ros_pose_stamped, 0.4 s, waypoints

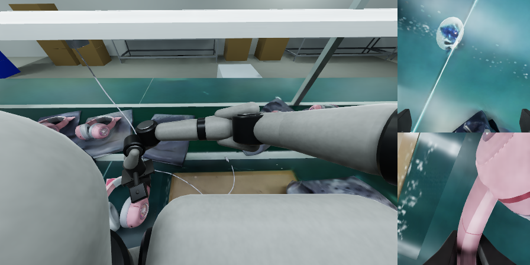R 250 259 68, -18 -12 -98, -43 90 -3, 13. L 173 484 189, -8 12 -99, -46 88 14, 78. Base. Camera 65 62 552, 69 0 -72, 0 -100 0
right_pose: {position: {x: 0.2495, y: 0.2587, z: 0.0683}, orientation: {x: 0.217, y: -0.970, z: 0.039, w: 0.102}}
right_gripper: {position: 0.0132}
left_pose: {position: {x: 0.1731, y: 0.4843, z: 0.1891}, orientation: {x: 0.240, y: -0.968, z: -0.068, w: 0.023}}
left_gripper: {position: 0.0783}
base: {forward: 0.0000, left: 0.0000, turn_left: 0.000}

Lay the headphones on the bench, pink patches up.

right_pose: {position: {x: 0.2537, y: 0.2741, z: 0.0400}, orientation: {x: 0.229, y: -0.967, z: 0.052, w: 0.097}}
right_gripper: {position: 0.0000}
left_pose: {position: {x: 0.1748, y: 0.4849, z: 0.1898}, orientation: {x: 0.240, y: -0.968, z: -0.068, w: 0.021}}
left_gripper: {position: 0.0800}
base: {forward: -0.0002, left: -0.0002, turn_left: -0.001}
